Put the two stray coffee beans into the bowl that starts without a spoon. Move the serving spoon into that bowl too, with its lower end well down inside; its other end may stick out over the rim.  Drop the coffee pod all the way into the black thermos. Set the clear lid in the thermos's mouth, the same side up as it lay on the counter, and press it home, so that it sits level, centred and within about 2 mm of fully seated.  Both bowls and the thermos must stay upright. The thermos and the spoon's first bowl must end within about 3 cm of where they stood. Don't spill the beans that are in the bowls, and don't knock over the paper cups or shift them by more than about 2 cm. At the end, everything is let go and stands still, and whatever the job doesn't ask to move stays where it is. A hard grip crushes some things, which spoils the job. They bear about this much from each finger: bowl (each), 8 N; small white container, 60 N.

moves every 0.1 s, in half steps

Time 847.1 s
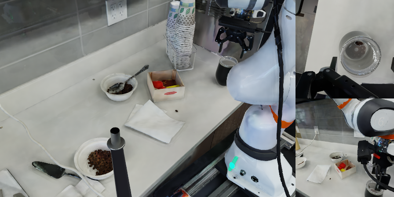C540 R595656496494599491413499549084e590525403

hold
hold
hold
R479498480499494498460
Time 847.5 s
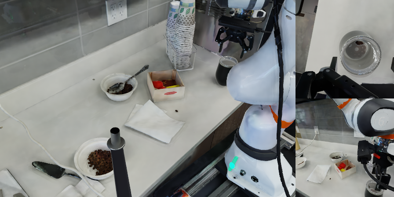C540 R595656496494599491413500550083e590525402

R457494459499486498460
R416494424501474497460
R382492391501462497460
R363506370501450496460
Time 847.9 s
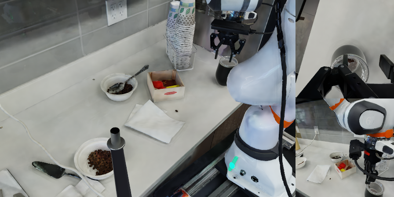C540 R584656489497599488408502539048e588524398

R358520361501442496468
R363542360501432496477
R370558366502426499487
R373570375503426503500
